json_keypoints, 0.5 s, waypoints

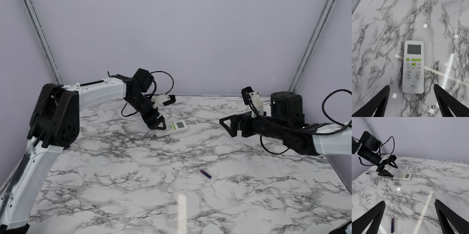R 365 -185 177, 70 59 -40, 54 -81 -25, 95. L 484 68 61, 21 -49 -84, -92 -39 0, 81. Camera -166 2 638, 76 0 -65, 1 -100 1
{"right": {"points": [281.0, -255.7, 225.2, 334.6, -138.8, 191.3, 395.9, -231.3, 162.8]}, "left": {"points": [458.7, 127.0, 162.4, 437.5, 48.1, 61.1, 530.5, 87.6, 61.2]}}

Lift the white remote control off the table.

{"left": {"points": [466.2, 124.1, 157.6, 439.9, 44.0, 58.7, 534.3, 76.9, 57.4]}}
